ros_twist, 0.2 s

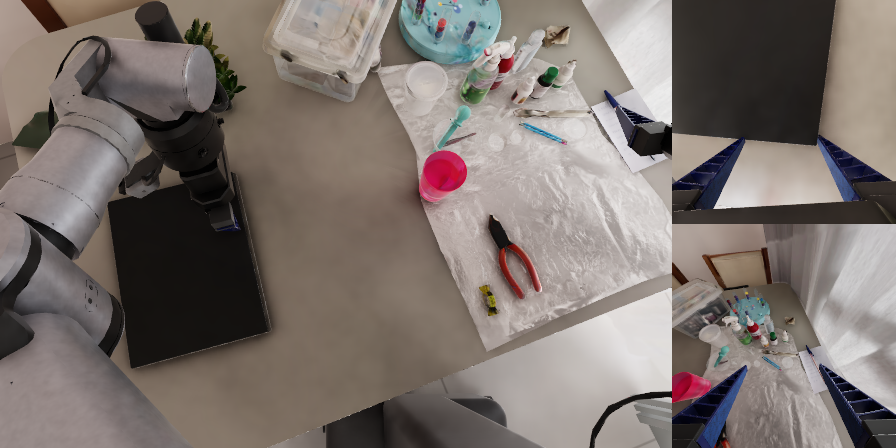R 437 -221 200, 80 12 -58, 14 -99 -1, 103. L 370 364 26, -18 -4 -98, 95 25 -18, 103. Camera 148 197 708, 26 0 -97, 0 -100 0

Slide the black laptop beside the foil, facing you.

right_twist: {linear: {x: 0.000, y: 0.000, z: 0.000}, angular: {x: 0.00, y: 0.00, z: 0.00}}
right_gripper: {position: 0.103}
left_twist: {linear: {x: -0.036, y: -0.013, z: 0.006}, angular: {x: 0.00, y: 0.00, z: 0.00}}
left_gripper: {position: 0.103}
